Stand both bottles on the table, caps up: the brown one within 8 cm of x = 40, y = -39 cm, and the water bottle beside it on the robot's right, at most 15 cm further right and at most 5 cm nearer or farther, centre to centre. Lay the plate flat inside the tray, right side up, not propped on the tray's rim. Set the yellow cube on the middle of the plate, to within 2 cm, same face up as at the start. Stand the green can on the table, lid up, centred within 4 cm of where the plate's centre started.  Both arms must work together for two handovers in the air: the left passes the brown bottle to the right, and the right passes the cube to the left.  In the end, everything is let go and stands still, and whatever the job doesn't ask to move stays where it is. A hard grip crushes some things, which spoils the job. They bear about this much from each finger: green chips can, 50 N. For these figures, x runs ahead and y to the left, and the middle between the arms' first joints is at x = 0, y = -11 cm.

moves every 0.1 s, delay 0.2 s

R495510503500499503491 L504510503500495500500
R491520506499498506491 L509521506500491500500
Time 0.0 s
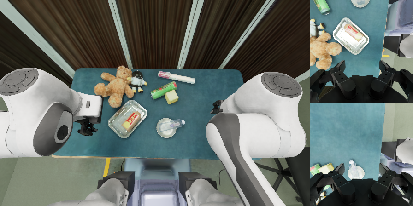C567 R563640283503600499501499400085e562554166 L435635286500600504503504400085e438554165

R484538512499496511494 L517540513499484500500
R480546516499494514500 L521551517499479499500
R475554519499494516500 L523558520499476500500
R474555519498494517500 L524559520499475500500
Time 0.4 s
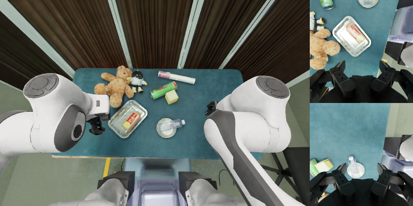C567 R559650286492600498506498400076e564551174 L440646289500600503521503402085e440552171

R474556520498494517500 L525559520499474500500
R475555520499494517500 L525559521499474499500
R476551520499494516500 L523556520500476500500
R476549519499494516500 L523553520500477500500
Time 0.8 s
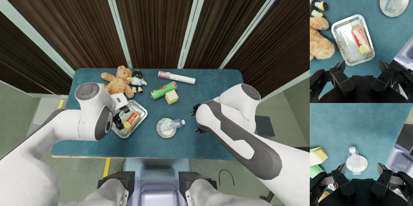C567 R548673292469595493515498401076e567547199 L450671296500600501555501417085e442547195

R482537516499496512500 L517540515500483500500
R487527512500497509500 L512529512499488500500
R493510506500498505500 L503511507500494500500
R497502503 L501502503
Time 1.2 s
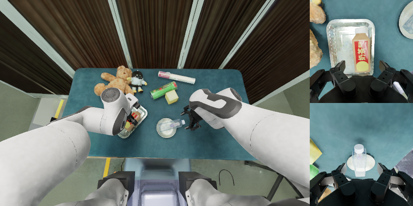C567 R540692299452587488523499403076e561550226 L458691302500600500577500437085e442548219

hold
hold
hold
hold
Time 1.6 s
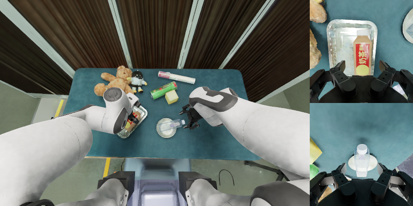C567 R539693300450586488524500403076e560551230 L459692304500600500579500439085e442549223

hold
R496505499 L500507500
R493511498500500499500 L500515500
R487523497 L500527500
R484530497501501498500 L500534501
R484528497 L500532502
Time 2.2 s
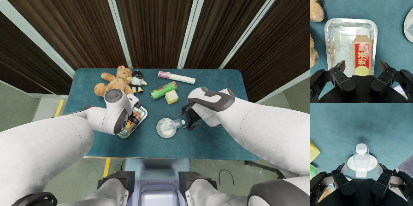C567 R537696299450586487524500403076e559552232 L459696303500600500579500439085e441550226

R486523499 L500528503
R491514501501500500460 L500517503500500501460
R496510501501500499460 L500511502500500501460
R498504501500500499460 L500504502500500500460
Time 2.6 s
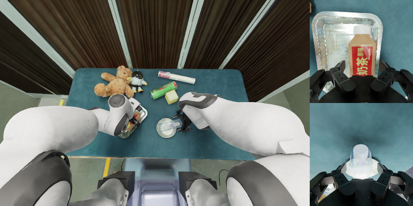C567 R531706297451586488523500403075e555555239 L459708303501600500579500439083e439554238

R499501501500500500460 L500501501500500500460
R500501500500500500460 L500501500500500500460
R500502500500500500460 L501501500500500500460
R500502500500500500464 L501501500500500500460
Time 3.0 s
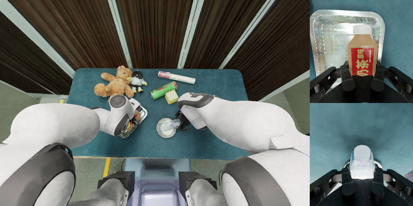C567 R530707298451587488524500403041e554556240 L459710304500600500579500439052e439556240

R500502500500500500464 L501501500500500500460
R500502500500500500464 L500501500500500500460
R500502500
R500502500
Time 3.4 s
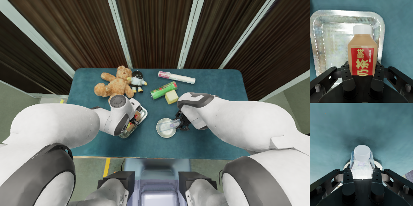C567 R530707298451587488524500403036e554556240 L459710304500600500579500439050e439556240

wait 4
R501495500 L501494500
R501488500500500499490 L501488500
R507477500501500494490 L504478501503501496490
R513469500502500490490 L505472502505502493490
R522468500504500483490 L507473500507503490490
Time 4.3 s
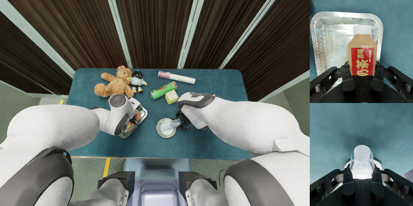C567 R531705298453587488524500403036e555555237 L459707304501600500579499439050e440554237

R529471499505501479490 L509477500508504489490
R534472500506501475490 L513478502510505487490
R534471499506500474490 L513477502510505486490
R538473501506500473490 L515474504512505484490
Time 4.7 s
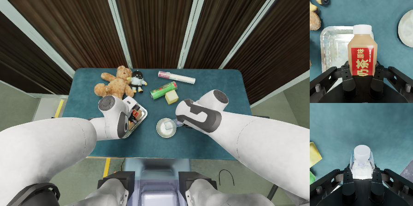C567 R540693299476597495524501403036e559549223 L462697305515598510576495435050e441550227

R541474502506501471490 L517471504513506482490
R545479502507501470490 L520468505515507479490e509494470
R545483503507501471490 L521465506516507478490
R546492503507501473490 L521465506517507478490
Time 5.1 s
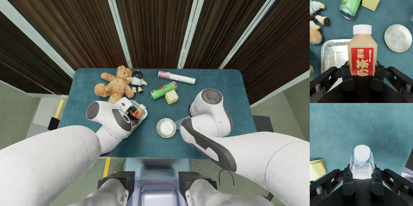C567 R554684299511599503524500403036e564546211 L468688305534591521570491429050e445548218

R544497503507500474490 L518467505516507479490
R545498505507500473490 L521475503515507479490
R544498505507500473490 L523479506515507479490
R542497506507500475490 L529488507515507479490
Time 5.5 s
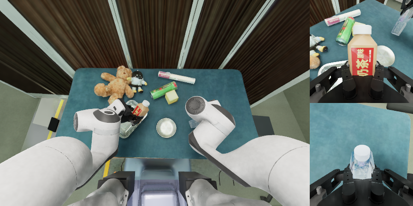C567 R573681300548587511524499403036e563546210 L476675307563570535558488419050e446547210

R539498505507500477490 L532494507515507479490
R530498504505500483490 L533497509515506479490
R521498504504500487490 L533497509515506479490
R510497503502500494490 L532497508514506480490
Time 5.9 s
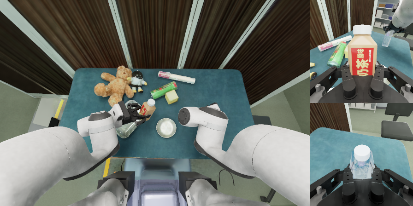C567 R590680302574564518524499403036e561547218 L489671309583540539546491412050e441548219

R504498501 L530497508513506481490
R500498502 L522498507510505486490
R501497501 L516497505507504489490
R501497501 L507498502504502495490
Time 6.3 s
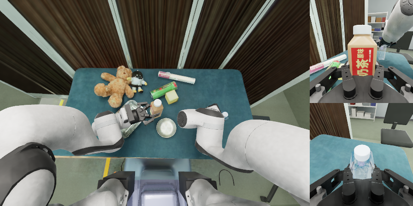C567 R593681302579558519524499403036e561548222 L502670312593508536537498407050e432556239

R501497500 L502497500
R501498500 L499498500
L500497500
L500498500
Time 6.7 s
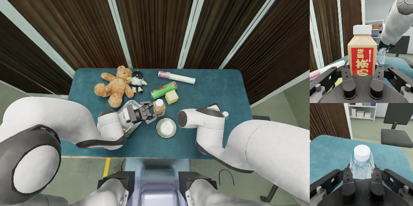C567 R594680303579558519524500403036e561548222 L505670313594500535535500406050e429560246

L500498500
L500498500
hold
hold
hold
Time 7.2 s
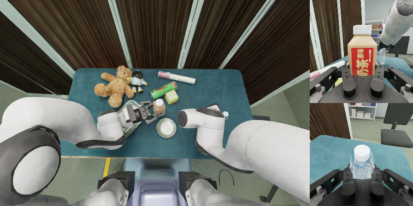C567 R594680302579558519524500403036e561548222 L505670313594500534534500406050e429560246

hold
R499505500
R499510500
R499516500
R500518502501500499490
R500514502
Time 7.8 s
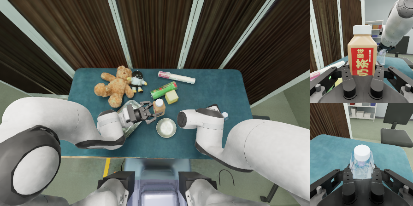C567 R593682302579558519524499403036e560549223 L505670313594500534534500406050e429560246

R500509502
R499503502500500500524
R499502502500500500524
R500502501500500500524
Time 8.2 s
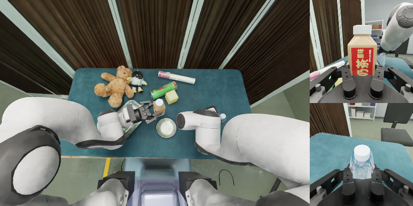C567 R593687302580557519523500403036e560551229 L505669313594500534534500406050e429560246

R500502501500500500517
R500501501500500500509
hold
hold
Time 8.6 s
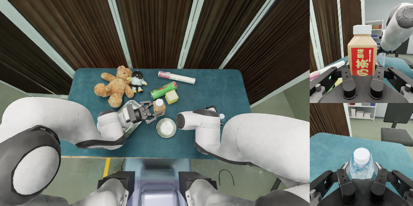C567 R593687302580557519523500403060e560551229 L505669313594500534534500406050e429560246

hold
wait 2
R495494499
R491488498
R482477496500500501500
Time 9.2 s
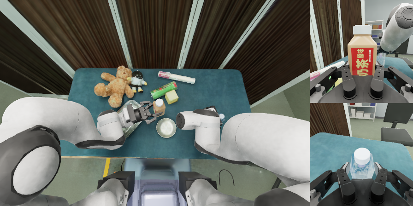C567 R593687302580557519523500403060e560550228 L505669313594500534534500406050e429560246

R476470494499500502500
R466465496498501506500
R461464499498502510500
R454463503497502515512
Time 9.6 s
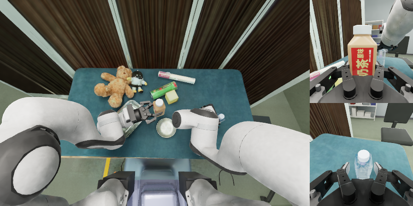C567 R585678302578559519524501403060e559548219 L505669313594500534534500406050e429560246

R451463505496502517512
R449464506496502518509
R449464506496502518500
R449465505495502519500
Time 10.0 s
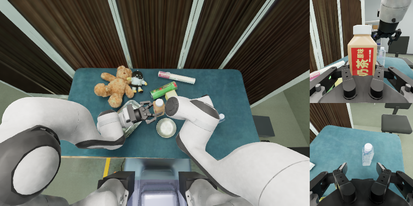C567 R566663304564575515521502402072e560546204 L505669313594500534534500406050e429560246

R449464505495502518500
R447470506496502518500
R444476507496502518500
R442485508496502519500
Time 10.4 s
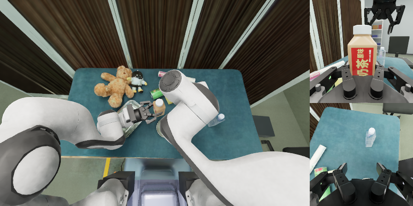C567 R544648306542590509517502402072e561546199 L505669313594500534534500406050e429560246

R440489510496502519500
R441492509496501518500
R443493508497501516500
R457494507497501513500
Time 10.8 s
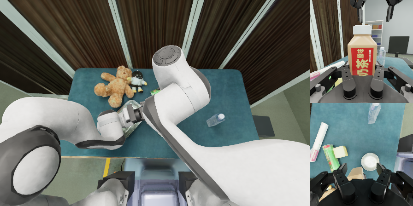C567 R519642310517599504514501401072e560546204 L505669313594500534534500406050e429560246

R469496505498501509500
R487497502499501505500
R495498500
hold
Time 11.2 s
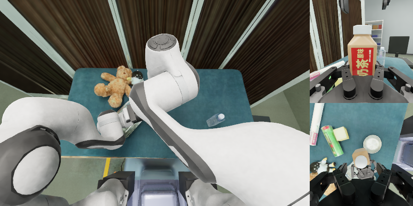C567 R503640312501600500512500401072e557546209 L505669313594500534534500406050e429560246

hold
R500505500
R500511500
R501520500
R500524501
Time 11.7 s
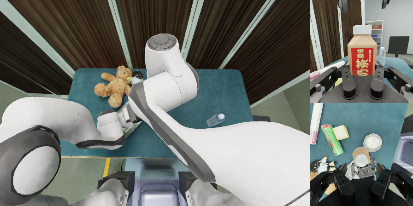C567 R503641312500600500511500401072e557546210 L505669313594500534534500406050e429560246

R500522501
R500519502
R500511501500499500460
R500507501500499500460
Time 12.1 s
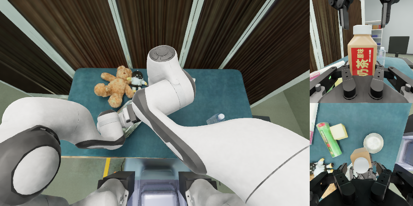C567 R503650312500600500511500401072e556547212 L505669313594500534534500406050e429560246

R499502501501500500460
R499501501501500500460
R500500500500500499460
R501500500500500499460
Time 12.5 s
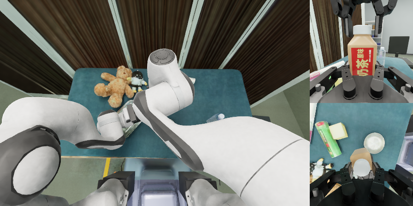C567 R503652312499600500512500401046e556547213 L505670313594500534534500406050e429560246

R501500500500500500463
R500500500500500500463
R500500500500500500463 L499499500500500500526
L499499500500500500526
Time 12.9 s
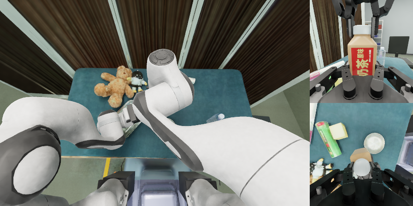C567 R503652312500600500512500401037e556547213 L505670313594500534534500406050e429560246

L499499500500500500526
L499502499499500501519
R499498501 L500503498499500501510
hold
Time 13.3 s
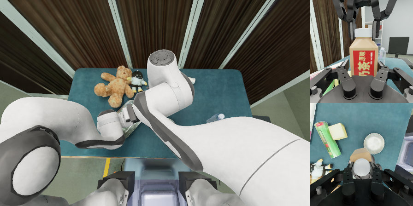C567 R503653312500600500512500401037e556547213 L504669313594499534534500406070e429560246

hold
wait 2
R505499501 L493501497
R509500503 L487501495
R517500505 L481503492495498502500
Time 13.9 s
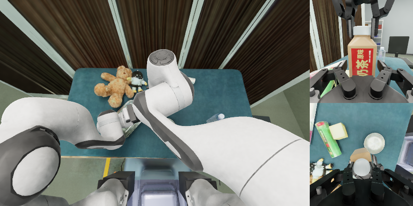C567 R503652312500600500512500401037e556547213 L504670312594500534534500406076e429559245

R522501505 L480505490490496504500
R529500501500502500490 L488509489484493507460
R534500498500503500490 L495512491481491509460
R538500492500503500490 L501515491479491510460
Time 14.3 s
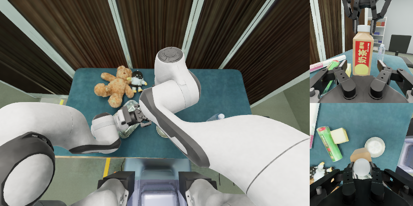C567 R510652314500600500511500401037e557547212 L497672309592508538538491408074e430557240

R540500490500504500490 L501514492478491510460
R540503489501505500490 L499515493478490510460
R540506489501505500490 L500515492477490511468
R538514490501505500490 L501515492477490510478
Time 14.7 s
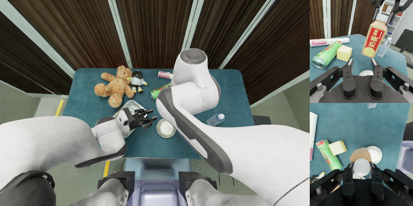C567 R526652312500600499505499400037e561546206 L496678305584533543553470420039e438551229

R537518490500505500490 L500514493478490510487
R535521491500504500490 L500515493478490510500
R535522491501504500490 L500516492477490511500
R535522491501505500490 L501515492477491510500
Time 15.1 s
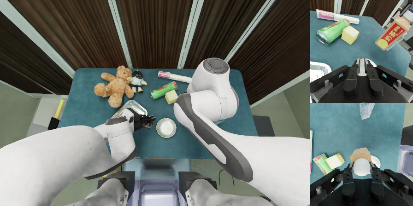C567 R542658307500600499497499400037e564546201 L495685301571559539569456442012e444549222

R535522490501505500490 L500516492477491510500
R534521491501504500490 L499517492477491510500
R532520493501504500490 L500516493477490511500
R524516494500503500490 L501515492478491510500
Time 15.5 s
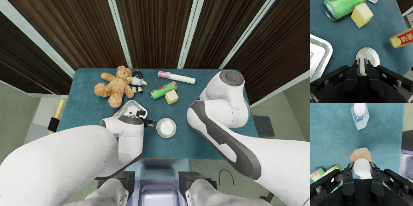C567 R557666304500600500490500400037e565546200 L495691297556579525582452469012e447549223

R517512497500502500490 L499516491478491510500
R506505500 L498514493481492508500
R502502500 L498511494484494507500
L500506497492498504500
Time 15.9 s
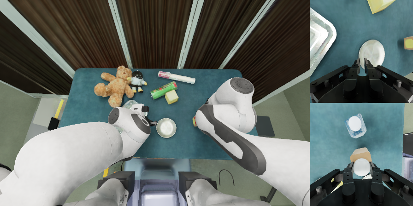C567 R566672301500600500486500401037e566546202 L495697294544590508590457492012e447551228

hold
hold
hold
hold
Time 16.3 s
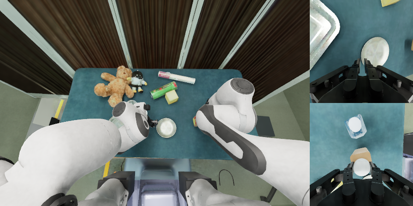C567 R566672301500600500486500401037e566546202 L495699293539592500592461499012e446552230

hold
R500506500 L502506500
R499511500 L504510500
R499516500 L508518500
R499516500 L510522501
R500512500 L510522501
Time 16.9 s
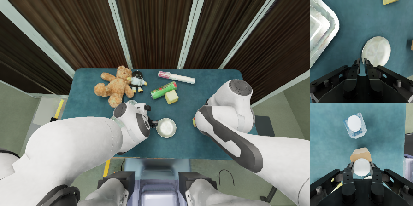C567 R566675301500600500486500401037e566546204 L496702293539592500592461500012e446553234

R500508500 L508519502
R499503501500500501524 L506511502
R499501501500500501524 L505508501
R499500500500500500524 L504504500
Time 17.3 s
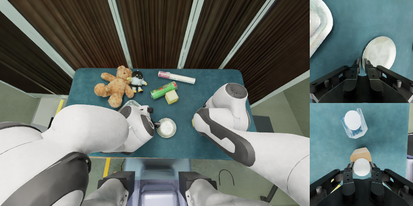C567 R566680301500600500486500401037e565546208 L499710293539592500592461500012e446559244

R500500499500500500517 L503503500
R500501498500500500508 L502501501500500500488
L501501501500500500488
L500501501500500500491
